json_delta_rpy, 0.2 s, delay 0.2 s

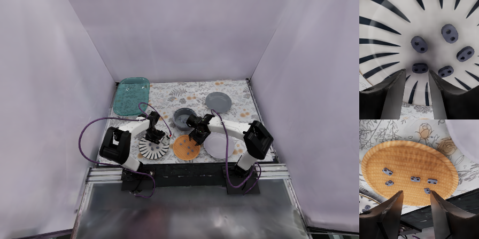R 179 -41 64, 11 7 -99, -71 -69 -13, 39. L 219 224 23, -10 -16 -98, -89 46 2, 34. Camera -179 38 941, 51 1 -86, -2 -100 -2

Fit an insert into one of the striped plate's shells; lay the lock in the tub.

{"right": {"position": {"x": -2.0, "y": 0.0, "z": -5.9}, "rotation": {"roll": -1.2, "pitch": 0.8, "yaw": -0.2}}, "left": {"grip": 0.36}}
